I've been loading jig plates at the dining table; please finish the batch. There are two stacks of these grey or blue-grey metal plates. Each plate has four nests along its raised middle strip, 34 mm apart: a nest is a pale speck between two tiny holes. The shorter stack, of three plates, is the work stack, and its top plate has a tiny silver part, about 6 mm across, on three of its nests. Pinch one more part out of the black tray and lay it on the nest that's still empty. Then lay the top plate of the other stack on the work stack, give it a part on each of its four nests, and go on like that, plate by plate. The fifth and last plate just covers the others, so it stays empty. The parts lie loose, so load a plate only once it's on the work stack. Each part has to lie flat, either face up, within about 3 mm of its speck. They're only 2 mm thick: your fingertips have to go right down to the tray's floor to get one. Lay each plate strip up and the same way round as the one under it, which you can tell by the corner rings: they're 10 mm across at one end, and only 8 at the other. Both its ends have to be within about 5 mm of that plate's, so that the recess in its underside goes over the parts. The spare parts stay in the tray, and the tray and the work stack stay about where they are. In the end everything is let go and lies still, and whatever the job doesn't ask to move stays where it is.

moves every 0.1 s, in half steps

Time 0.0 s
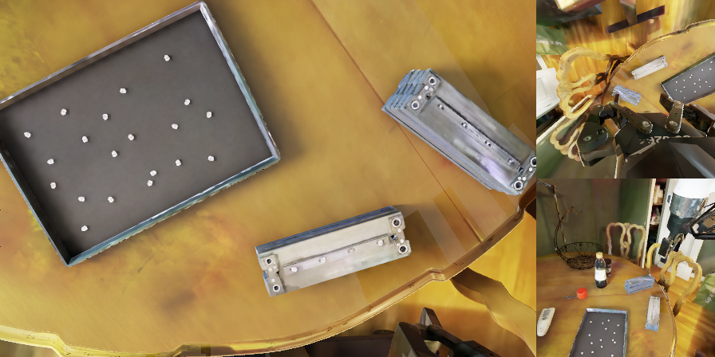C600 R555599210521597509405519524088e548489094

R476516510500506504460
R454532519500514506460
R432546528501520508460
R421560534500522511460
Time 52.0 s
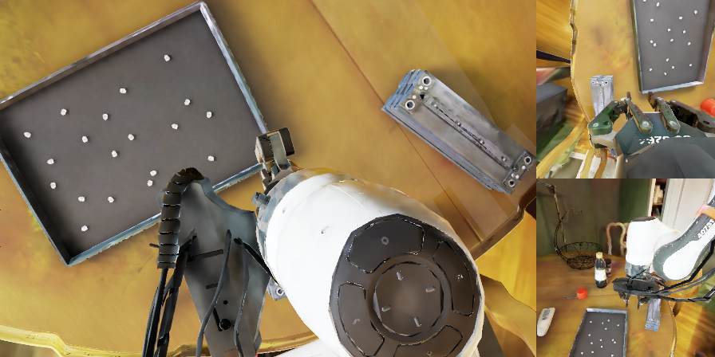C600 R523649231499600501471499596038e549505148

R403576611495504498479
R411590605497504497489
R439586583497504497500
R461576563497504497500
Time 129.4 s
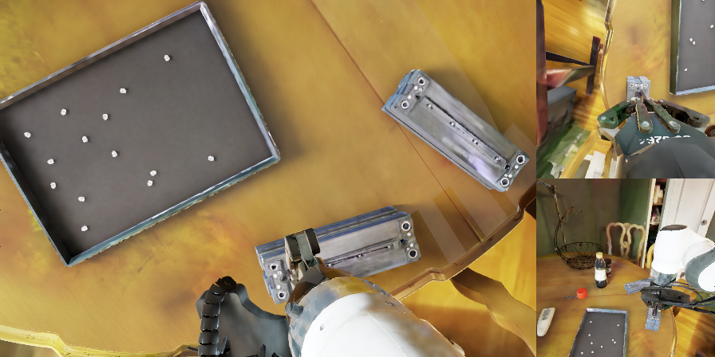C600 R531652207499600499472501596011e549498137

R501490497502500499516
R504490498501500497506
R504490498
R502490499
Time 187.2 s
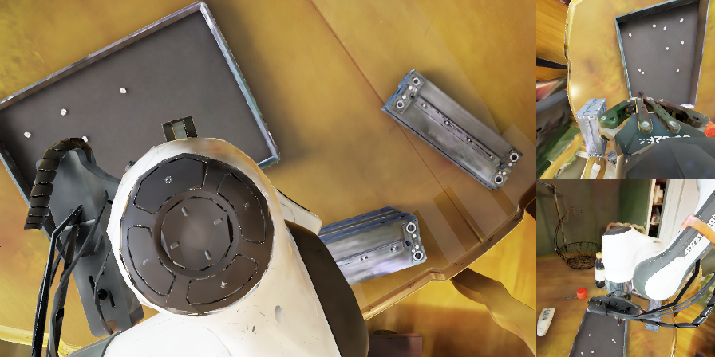C600 R507651230503600496473504596005e541508152

R612432389507498506496
R613436391507498506496
R612446394509498505496
R612458398509498505496
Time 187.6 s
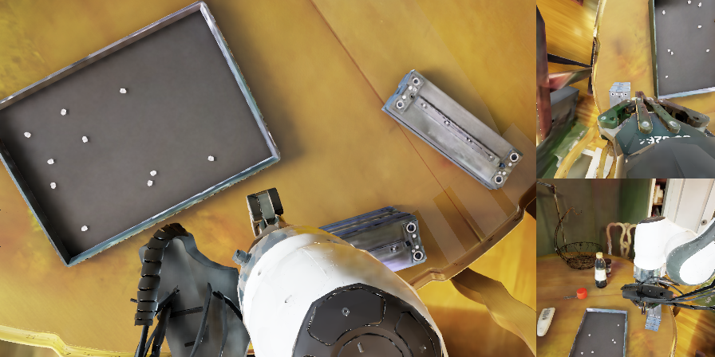C600 R525646214502600495473506596005e547499139

R576476428510496504496
R542492461510498504496
R513500488510498504496
R500504504510498504496
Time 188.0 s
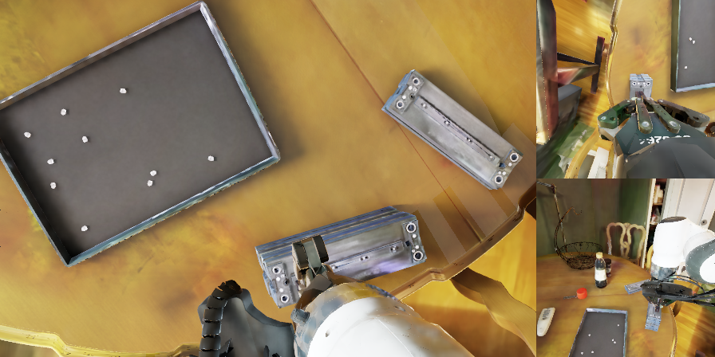C600 R532647206502600495473505596005e549495133

R496504512510498504496
R498504516508498503496
R498502516508498503496
R497500519508498503496
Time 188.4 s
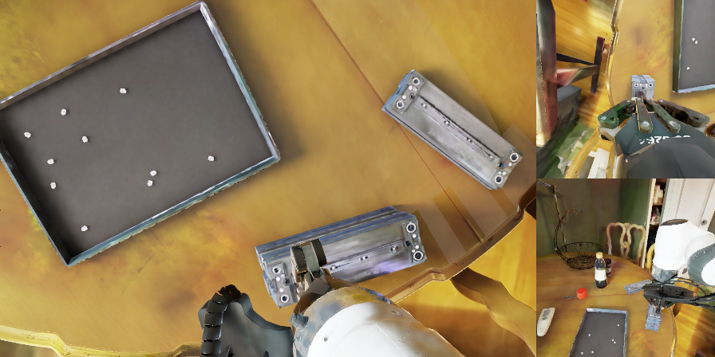C600 R532648205501600496473505596005e549496133

R498496520508498503496
R498494520508498503496
R498494520510498503496
R498494520510498503496
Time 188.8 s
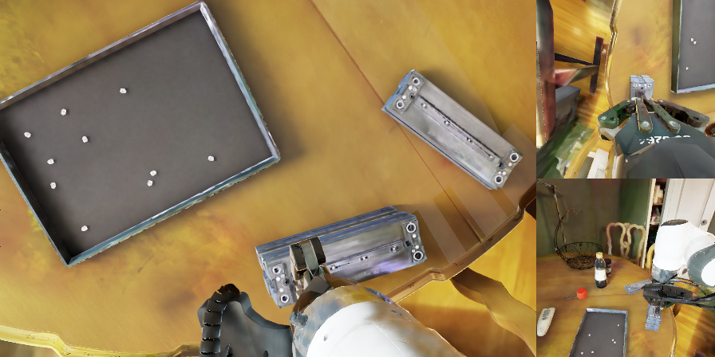C600 R532648206501600497473503596005e549496134

R500494515507498501496
R501496508
R502498504
hold
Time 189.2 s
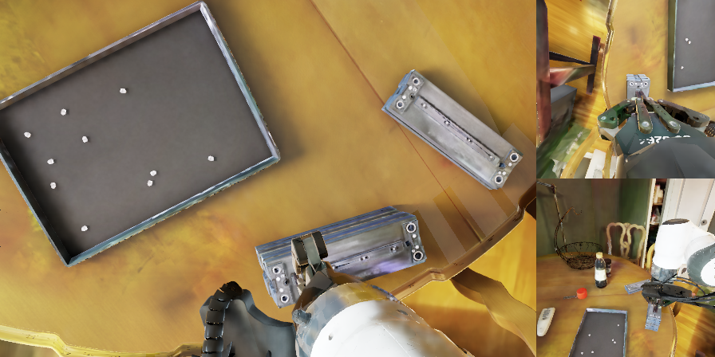C600 R532648207500600499472501596005e549496134

hold
hold
hold
R499498498500500500518
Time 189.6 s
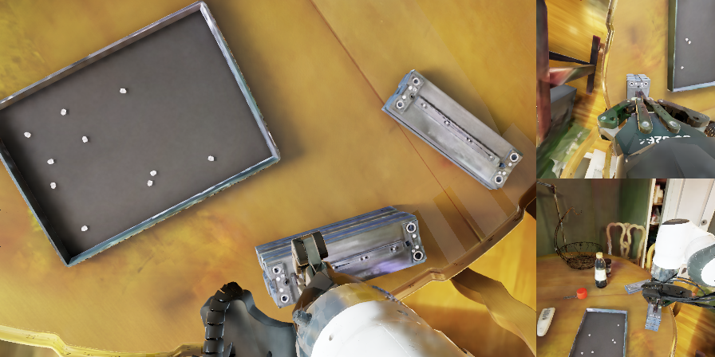C600 R532648207500600499472501596005e549496134

R497498499500500500518
R497498499500500500516
R499498498500500500506
hold
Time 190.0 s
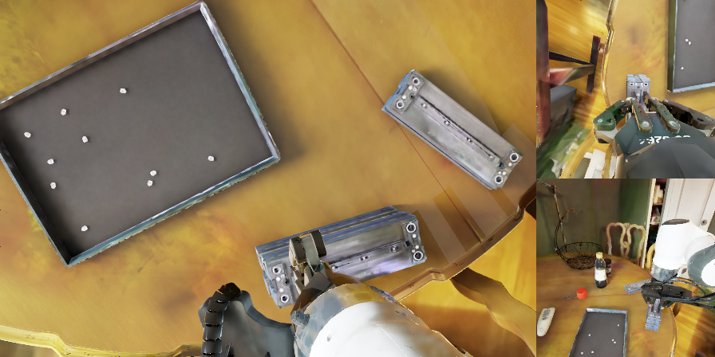C600 R532648207500600499472501596022e549496134

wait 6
R500490500
R500482500
R500468500
R499458498
R469462526
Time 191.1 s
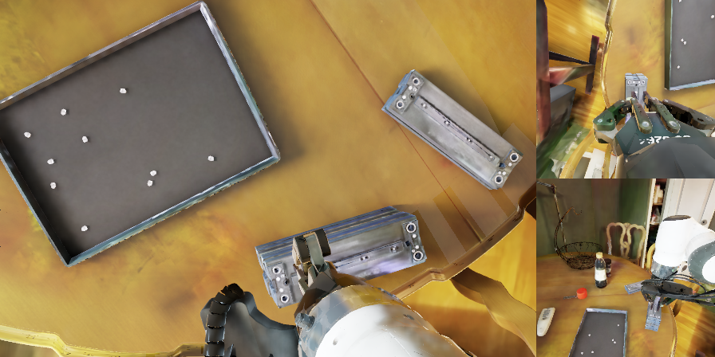C600 R532645208500600501472499596022e549495132

R438472554
R408494581
R392516600
R386540612494504500500
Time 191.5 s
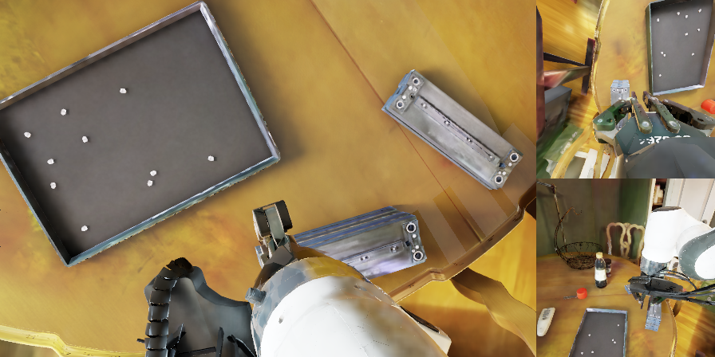C600 R521640217499600503470497596022e547496134

R389560619493504499500
R392572622493504499500
R396576625492504497500
R396580625492504497500
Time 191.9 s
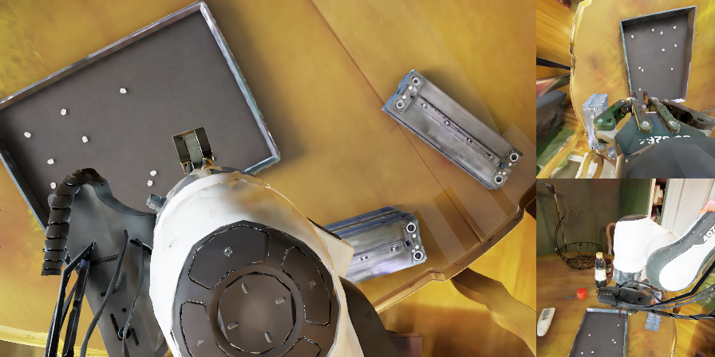C600 R505646232498600502470498595022e541505148

R396580625494504496500
R399588623494506496500
R404598619496506495500
R433592595496506495500
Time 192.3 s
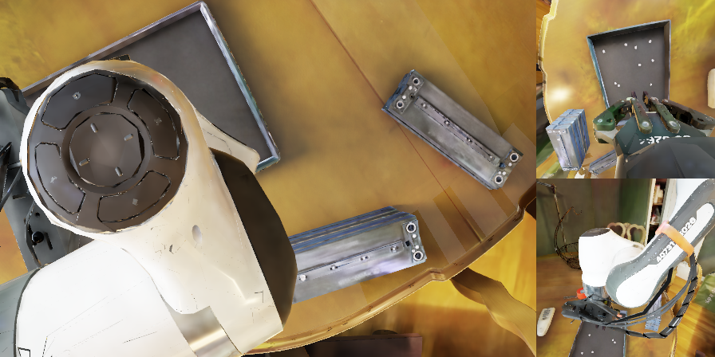C600 R490654247498600501470499595022e535518161

R460584571496506495500
R485568547496506495500
R497552536496506495500
R501540528498506494500
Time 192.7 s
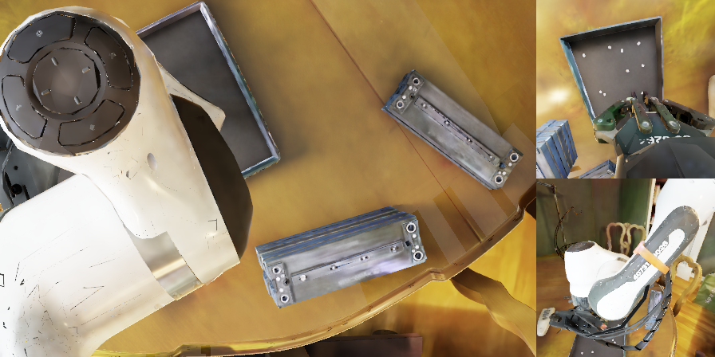C600 R486662253498600500470499595022e531528167

R500534522498504496500
R500530515498504496500
R501530513497504497500
R501528513496504495500
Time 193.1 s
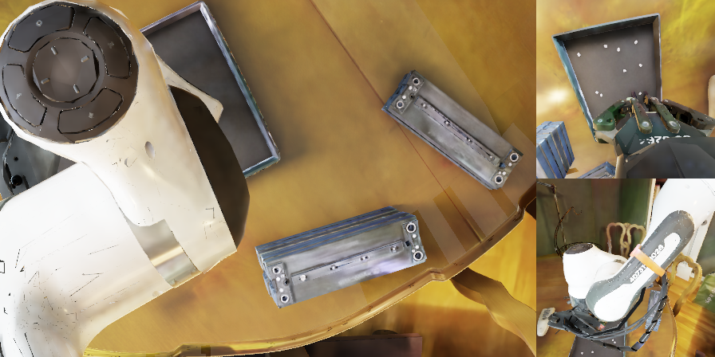C600 R486663254498600501470499595022e531529168

R501526513496504495500
R502526510496504495500
R501524508498504496500
R503524507498504496500
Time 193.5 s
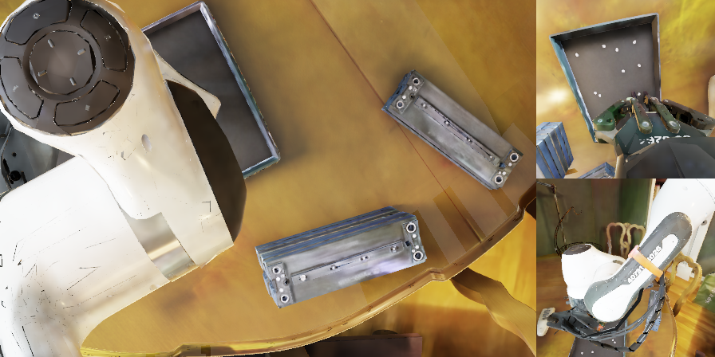C600 R486664255498600500470499595022e531530168

R503522507498504496500
R502520506497504497500
R502516506
R500508504
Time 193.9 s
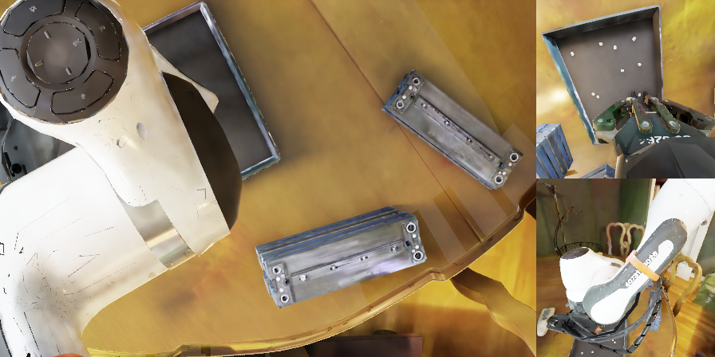C600 R486666255500600499472501596022e530533169

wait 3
R500500496
R500500496
R500500496
R500500496
R500500496
R500500496
R500500496
R500500496
R500500496
R500500496
R500500496
R500500496
R501500497
hold
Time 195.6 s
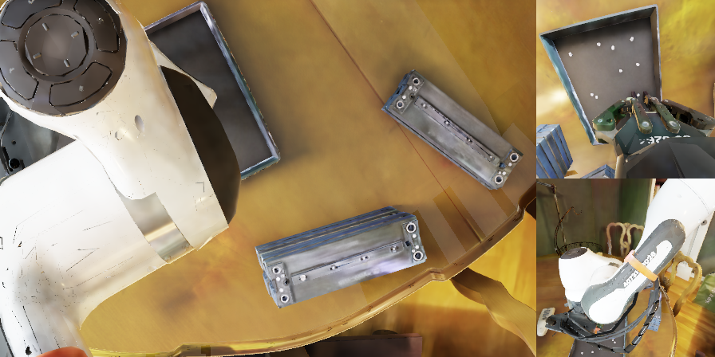C600 R486666256500600499472501596022e530533170

hold
R501500497500500500478
R501500497500500500478
R503500497500500500482
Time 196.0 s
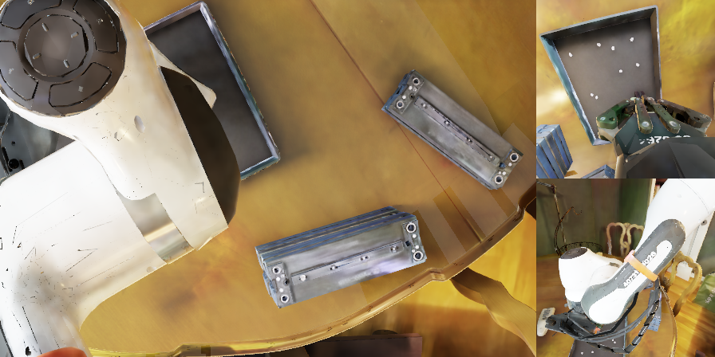C600 R486666256500600499472501596006e530533170

R503500497500500500492
R503500497
R503500497
R503500497
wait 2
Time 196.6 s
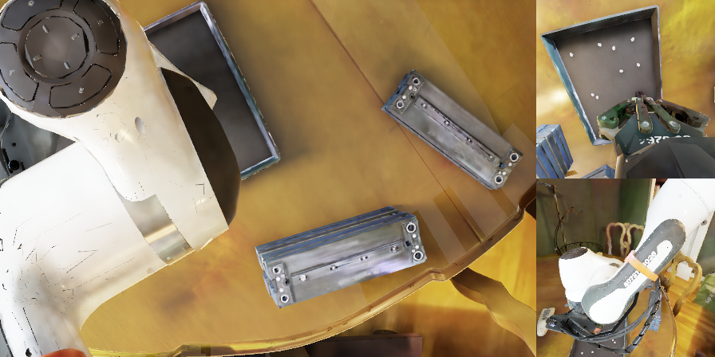C600 R486666255500600499472501596004e530533170

hold
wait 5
R499492503
R499484503
R499470503
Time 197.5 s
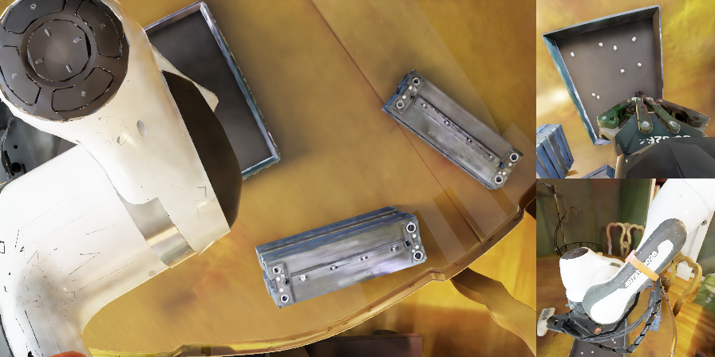C600 R486666255500600499472501596004e531532169

R500456504
R525434483
R552418459
R579414433
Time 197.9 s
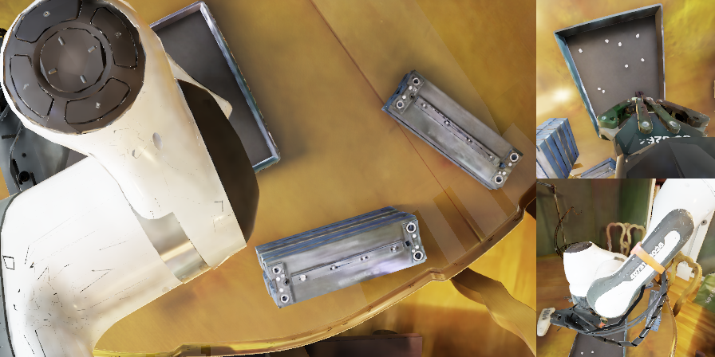C600 R491662252501600499473502596004e533527167

R594414418
R600422407
R601428403
R598432402
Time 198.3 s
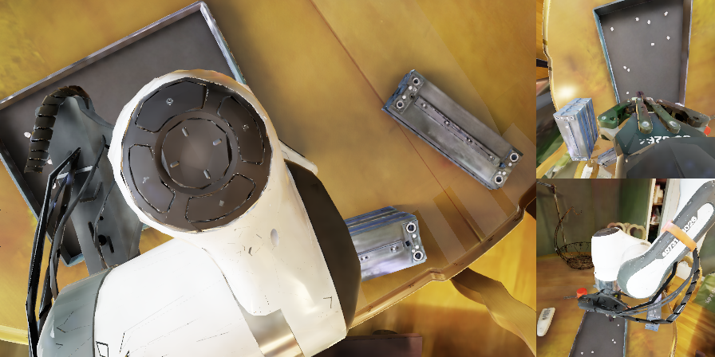C600 R506654240502600498473503596004e540514158

R597434404
R596436407504498505497
R597438409504498505497
R595440411506498504497
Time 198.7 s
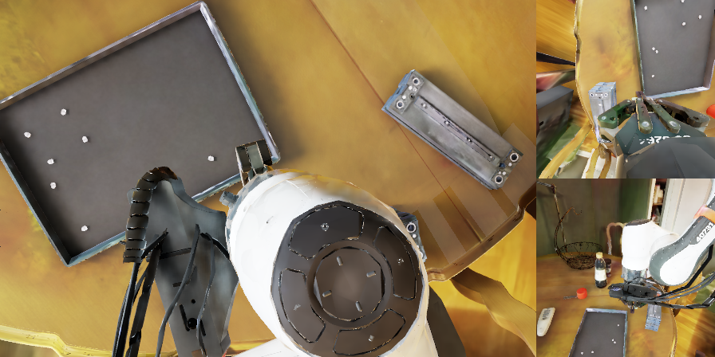C600 R522649225501600497473503596004e546503146

R596442413506498504497
R596452417506498504497
R596460422505498502497
R566478451505496502497
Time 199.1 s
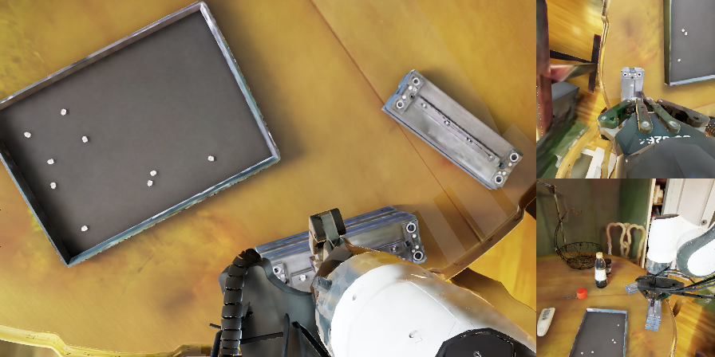C600 R538646210501600496473504596004e551496135

R535492481508496503497
R507500508508498503497
R494502522506498504497
R492500529505498502497
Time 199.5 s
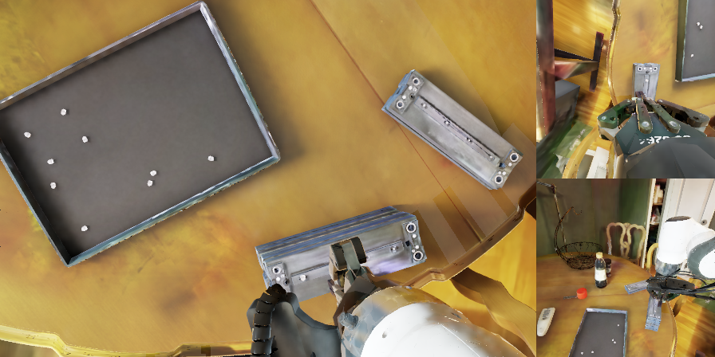C600 R541647205501600497473503596004e551495132

R494500533505498502497
R493500535
R495500535
R495498535
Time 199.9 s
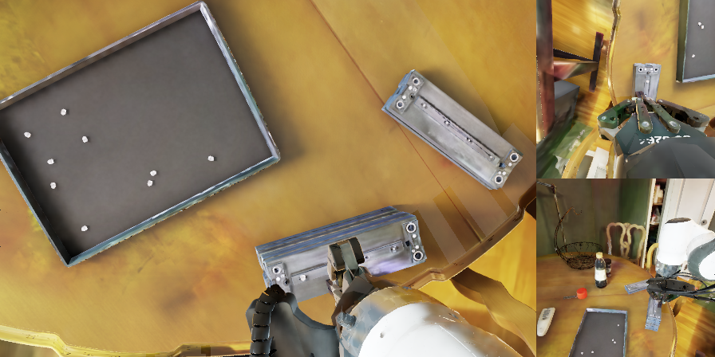C600 R541649205501600497473503596004e551495133

R495494535
R495492535
R495492536
R496492532
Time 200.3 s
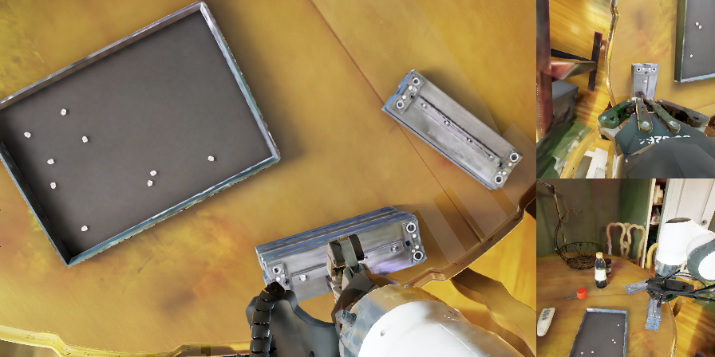C600 R541648207501600499473501596004e551495133

R496494528
R496498517
R497502508
R498504501
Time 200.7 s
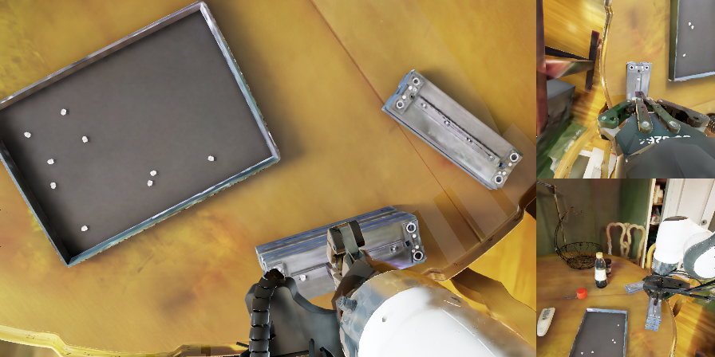C600 R540648210500600500472500596004e551496134

R498502496
R498500496
R498498496
R501496497
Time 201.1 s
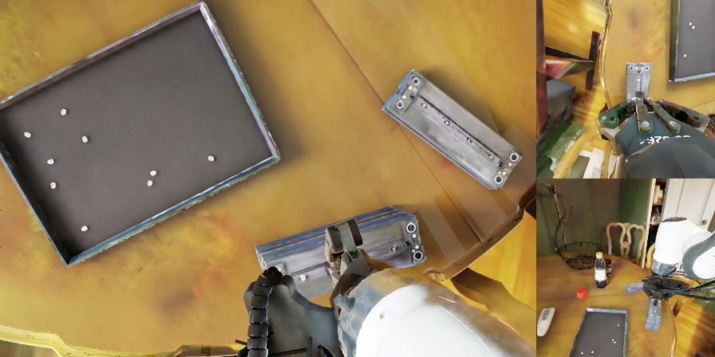C600 R540648210500600500472500596004e551496135

R501496497
R501496497
R501496497
R501496497
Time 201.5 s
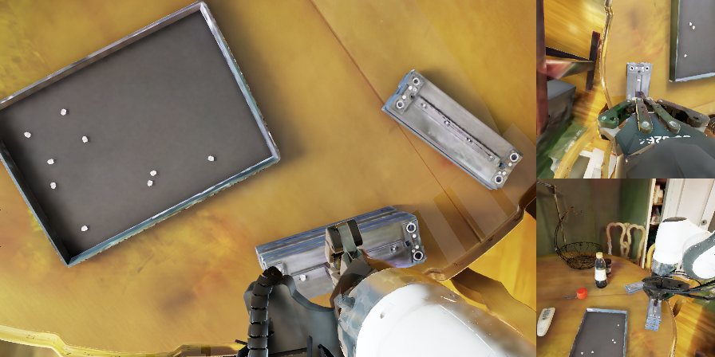C600 R540648210500600499472501596004e551496135

hold
hold
hold
hold
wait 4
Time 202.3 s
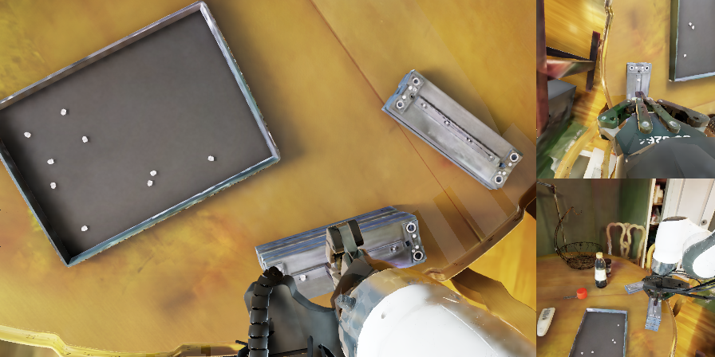C600 R540648210500600499472501596004e551496134

hold
hold
hold
R498502496
R498504496
R498504496
R498504496
R498504496
R499502498
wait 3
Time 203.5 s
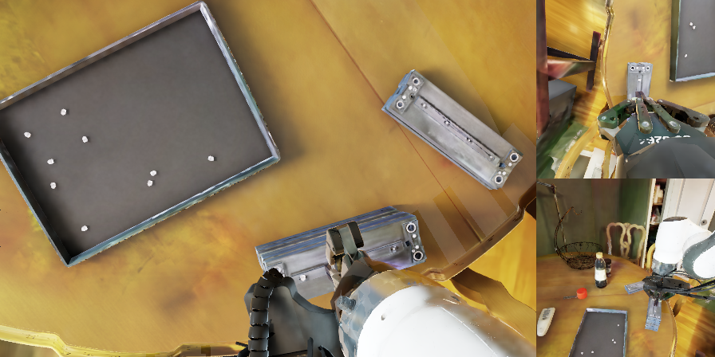C600 R540648209500600499472501596004e551496134

R498502501500500500518
R498502501500500500518
R498502501500500500517
R498502501500500500506
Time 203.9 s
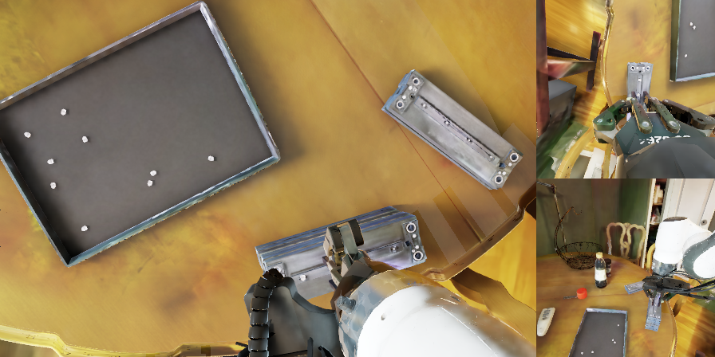C600 R540648209500600499472501596022e551496134

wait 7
R500494500
R500486500
R500472500
R501458502
R466454516
R429456533
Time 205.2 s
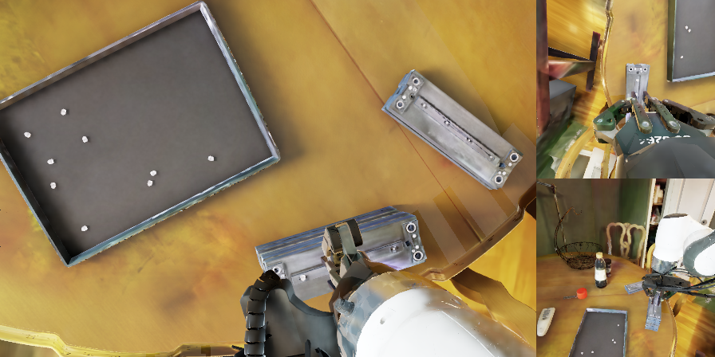C600 R538645210500600500471500596022e551495133

R395472550
R377492559
R373512565
R377530570
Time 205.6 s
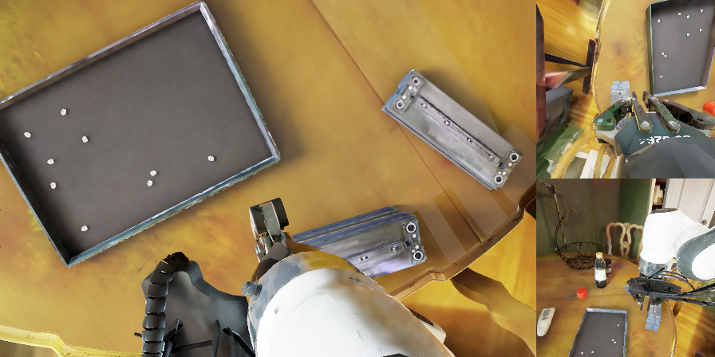C600 R520641217499600501471499596022e547497135

R381542575
R383548578
R384552580
R384554580
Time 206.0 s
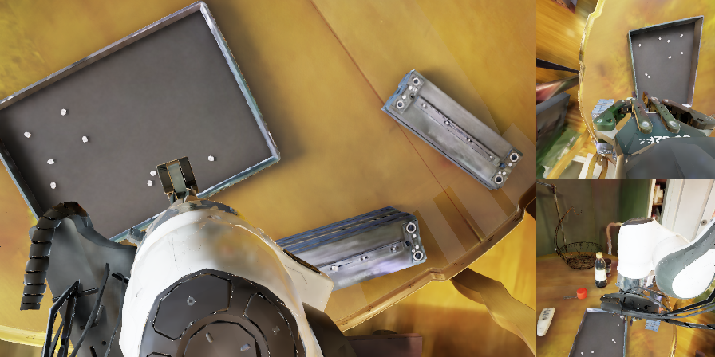C600 R501646225499600500471499596022e541504146

R384556582
R384560582
R392574579
R399586576
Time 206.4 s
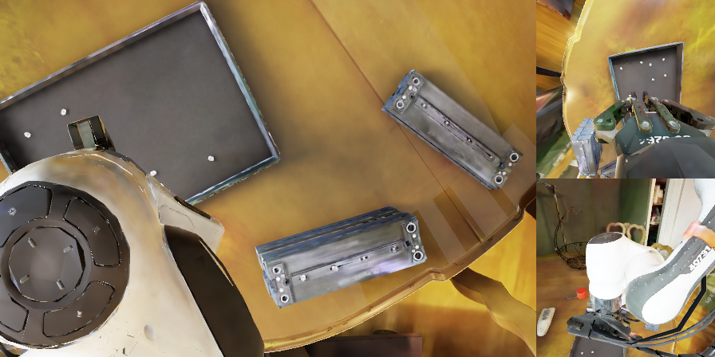C600 R483653233498600499471500596022e533514156

R434582566500504496500
R464572556500504494500
R490554545500504494500
R503538540500502494500
